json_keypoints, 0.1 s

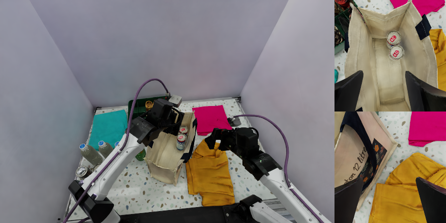R 300 -197 231, 83 29 -48, 14 -94 -32, 85. L 352 12 313, 65 -42 -63, -53 -85 3, 68. Camera -42 51 901, 62 -4 -78, -9 -100 -2
{"right": {"points": [199.9, -231.0, 288.6, 292.6, -147.5, 248.5, 306.9, -246.0, 214.5]}, "left": {"points": [273.5, 62.8, 388.0, 328.4, -25.6, 313.7, 375.0, 49.4, 311.4]}}

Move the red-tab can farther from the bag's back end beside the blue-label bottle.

{"right": {"points": [199.8, -230.8, 288.6, 292.6, -147.5, 248.4, 306.8, -246.1, 214.5]}, "left": {"points": [288.6, 39.3, 362.1, 338.8, -50.5, 286.0, 390.1, 22.1, 286.1]}}
